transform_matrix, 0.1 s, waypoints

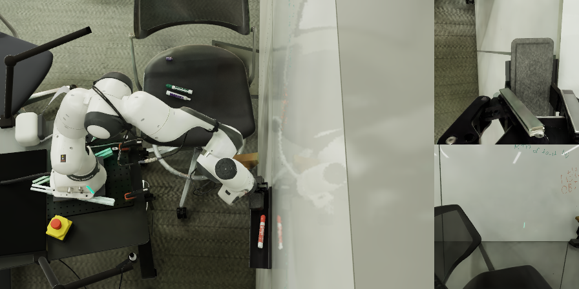R 635 -211 145, 35 8 -93, 92 -18 33, 46. Camera 395 -891 1982, 6 44 -90, 99 -14 0
matrix: 0.145 0.925 0.352 0.635 0.980 -0.184 0.081 -0.211 0.140 0.333 -0.932 0.145; gripper: 0.046

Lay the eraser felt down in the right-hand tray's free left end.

matrix: 0.125 0.918 0.377 0.645 0.982 -0.169 0.087 -0.214 0.143 0.360 -0.922 0.137; gripper: 0.008
